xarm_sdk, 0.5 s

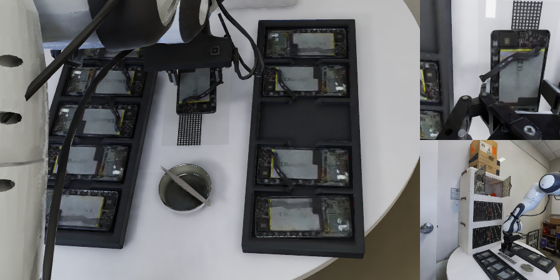R 653 -35 46, 0 0 -100, -6 100 0, 71. Camera 0 -207 864, 53 14 -83, 8 -99 -12
arm.set_servo_cartesian([652.8, -35.3, 46.0, -179.9, 0.2, -176.4])
arm.set_gripper_position(681)

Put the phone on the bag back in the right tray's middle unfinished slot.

arm.set_servo_cartesian([621.9, -89.0, 68.1, -180.0, -0.3, -153.1])
arm.set_gripper_position(463)
